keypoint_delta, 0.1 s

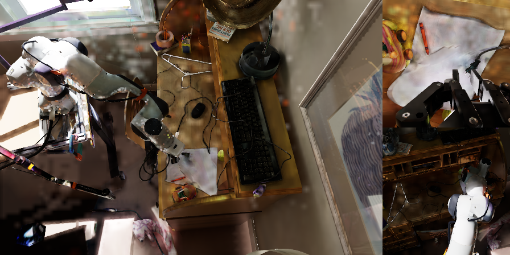R -80 1189 433, 21 98 -2, -18 6 98, 22. Camera 1320, -1 90 44, 100 1 0

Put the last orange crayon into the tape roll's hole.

R519530438521495508507496514
